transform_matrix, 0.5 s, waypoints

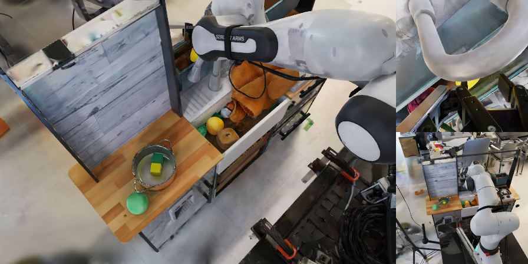R 869 -110 171, 47 5 -88, 52 79 32, 48. Camera 345 360 944, 34 -30 -89, -67 -74 0
matrix: -0.710 0.523 0.471 0.869 0.612 0.790 0.046 -0.110 -0.348 0.321 -0.881 0.171; gripper: 0.048

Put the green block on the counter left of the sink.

matrix: -0.708 0.526 0.471 0.861 0.614 0.788 0.042 -0.110 -0.349 0.319 -0.881 0.227
